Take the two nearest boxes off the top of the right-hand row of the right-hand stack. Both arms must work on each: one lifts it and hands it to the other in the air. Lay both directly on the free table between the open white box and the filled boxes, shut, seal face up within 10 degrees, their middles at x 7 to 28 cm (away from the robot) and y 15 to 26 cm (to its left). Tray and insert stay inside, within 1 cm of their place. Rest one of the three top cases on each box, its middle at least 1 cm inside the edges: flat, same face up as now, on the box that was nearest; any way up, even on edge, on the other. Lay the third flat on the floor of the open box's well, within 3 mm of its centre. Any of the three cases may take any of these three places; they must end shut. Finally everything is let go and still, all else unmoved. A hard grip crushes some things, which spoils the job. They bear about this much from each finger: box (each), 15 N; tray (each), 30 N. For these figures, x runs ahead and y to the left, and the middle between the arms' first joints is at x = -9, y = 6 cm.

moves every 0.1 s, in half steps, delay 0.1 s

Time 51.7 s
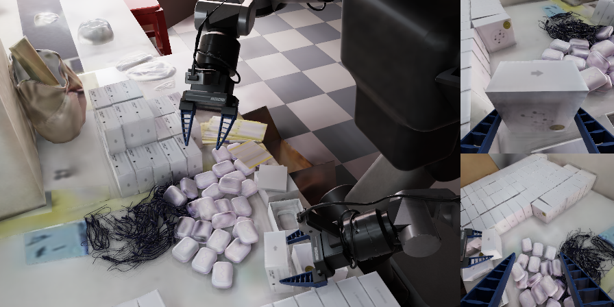C541 R486645421484566426405509528066e518604535 L528696383416554502502499600088e650639380

L491518502500494492500
L489516502500494490500e480524553
L492522500499492485500e473528564
L486514499502490484500
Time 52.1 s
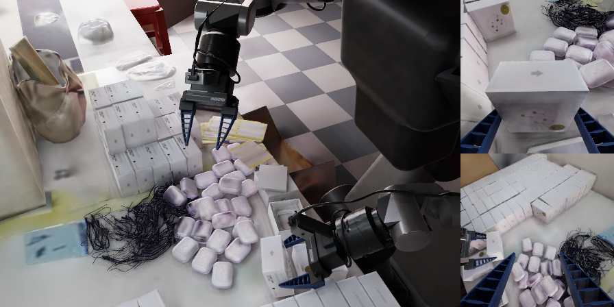C541 R486645421484566426405509528066e518604535 L527701383422562497496500600087e645644387

L486508497501494480500
L478500497502494474500
L476500497503494468500
L477500495502494466500
